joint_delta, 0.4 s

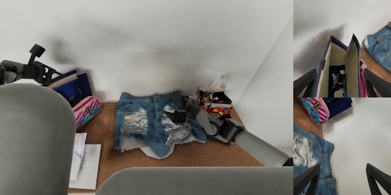R joints 7 49 -23 -121 -31 -22 -12, 470 -26 232, 54 83 -17, 50 -15 85, 66. L joints -16 50 14 -77 18 22 -66, 608 467 294, 67 -48 -57, -58 -82 0, 66. Torso joints 704. Base. Camera 62 60 687, 70 0 -71, 0 -100 0

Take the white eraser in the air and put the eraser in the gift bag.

R500500500500500500500501 L567566569392540619544502
